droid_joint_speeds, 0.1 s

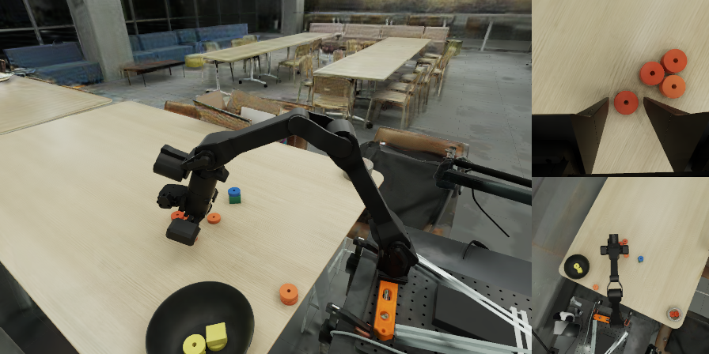R joints 8 122 99 -47 0 0, 487 66 23, 34 4 -94, 13 -99 0, 50. Camera 159 538 515, 23 -82 -52, -96 -27 0

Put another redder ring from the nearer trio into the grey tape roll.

[0.00, 0.00, -0.05, 0.05, 0.00, 0.00, 0.43]
